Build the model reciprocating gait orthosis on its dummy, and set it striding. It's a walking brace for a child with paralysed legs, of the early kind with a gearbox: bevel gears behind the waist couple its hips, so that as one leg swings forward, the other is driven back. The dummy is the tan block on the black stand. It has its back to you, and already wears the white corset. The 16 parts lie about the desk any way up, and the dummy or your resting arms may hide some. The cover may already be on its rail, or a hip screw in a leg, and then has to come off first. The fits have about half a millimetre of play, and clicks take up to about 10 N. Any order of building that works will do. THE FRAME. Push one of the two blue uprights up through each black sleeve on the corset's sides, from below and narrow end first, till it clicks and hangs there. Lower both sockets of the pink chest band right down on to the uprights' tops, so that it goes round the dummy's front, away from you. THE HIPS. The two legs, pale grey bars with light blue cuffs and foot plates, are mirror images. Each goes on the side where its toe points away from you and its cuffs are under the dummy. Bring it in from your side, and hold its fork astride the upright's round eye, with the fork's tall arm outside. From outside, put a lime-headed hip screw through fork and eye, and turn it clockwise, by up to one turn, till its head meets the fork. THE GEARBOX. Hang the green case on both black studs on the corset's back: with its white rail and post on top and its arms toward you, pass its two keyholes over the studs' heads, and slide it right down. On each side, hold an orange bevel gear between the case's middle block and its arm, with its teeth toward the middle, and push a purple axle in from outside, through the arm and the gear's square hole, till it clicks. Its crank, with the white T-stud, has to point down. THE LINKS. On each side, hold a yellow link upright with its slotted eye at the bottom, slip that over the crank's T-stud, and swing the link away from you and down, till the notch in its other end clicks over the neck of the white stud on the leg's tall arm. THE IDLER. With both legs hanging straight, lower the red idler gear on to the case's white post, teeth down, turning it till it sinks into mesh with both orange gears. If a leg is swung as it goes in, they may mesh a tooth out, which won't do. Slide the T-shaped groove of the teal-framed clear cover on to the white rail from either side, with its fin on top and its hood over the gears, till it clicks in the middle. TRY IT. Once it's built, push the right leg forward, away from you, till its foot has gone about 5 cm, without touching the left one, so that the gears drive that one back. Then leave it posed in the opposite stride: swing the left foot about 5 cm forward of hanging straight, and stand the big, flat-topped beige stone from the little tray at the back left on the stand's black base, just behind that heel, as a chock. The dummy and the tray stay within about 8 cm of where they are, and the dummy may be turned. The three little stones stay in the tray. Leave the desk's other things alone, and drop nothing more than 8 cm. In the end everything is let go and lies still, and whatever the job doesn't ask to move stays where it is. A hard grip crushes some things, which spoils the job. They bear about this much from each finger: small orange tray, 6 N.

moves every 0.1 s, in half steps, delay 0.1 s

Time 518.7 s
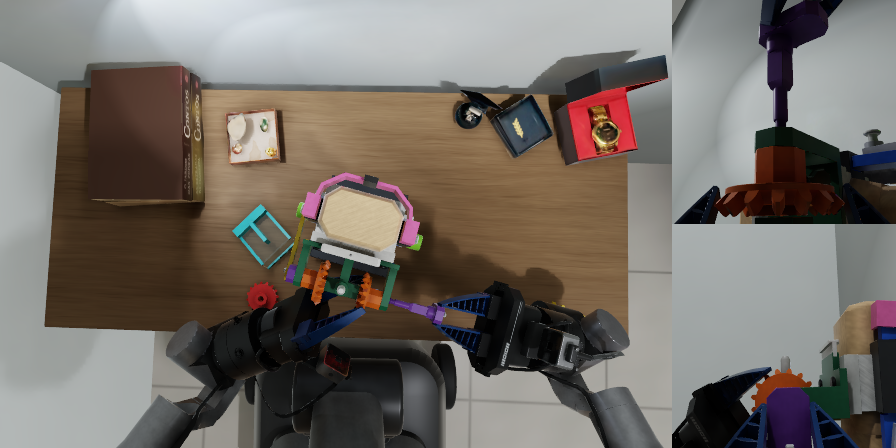C586 R527651230416450522527498596022e593642166 L504650237583459537515582556060e416647161

hold
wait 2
R494500499498498499490 L500498500497500501490
R490500501
R487500502
R485500503
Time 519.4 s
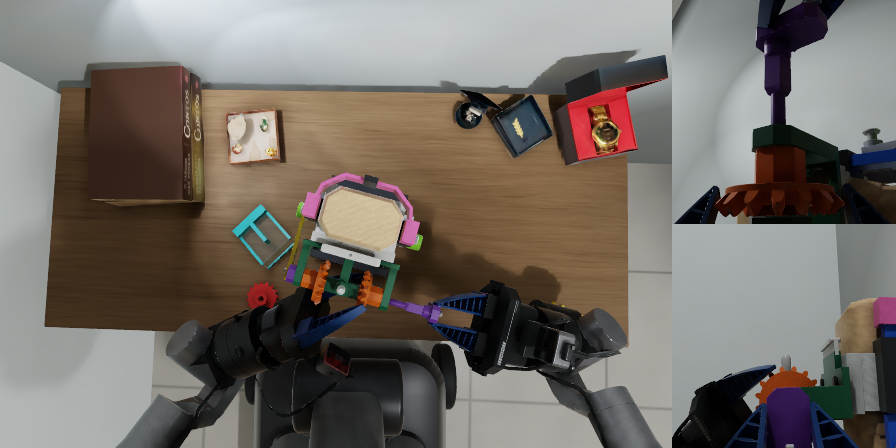C586 R524651230416451522526499596022e592642166 L504650237583460537515582555060e416647161

R485498503
R490500501
R492500502
R489500503
R489500503
